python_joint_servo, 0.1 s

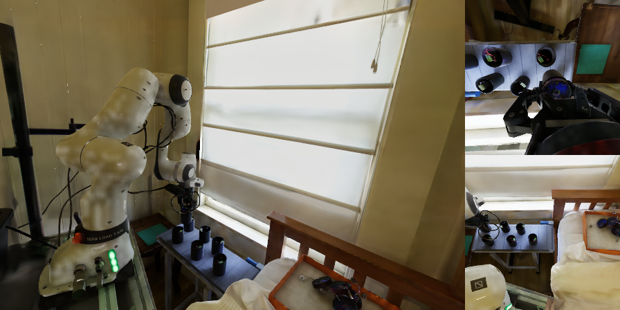R joints 35 35 1 -136 -9 171 31, 374 295 -15, -1 1 -100, -25 97 1, 62. Camera -13 -613 556, 59 78 -22, 81 -58 7
arm.servo_j([0.610, 0.615, 0.016, -2.370, -0.154, 2.978, 0.546])
arm.gripper.move(0.062)

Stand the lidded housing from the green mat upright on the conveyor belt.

arm.servo_j([0.436, 0.528, -0.010, -2.494, -0.199, 3.019, 0.394])
arm.gripper.move(0.021)
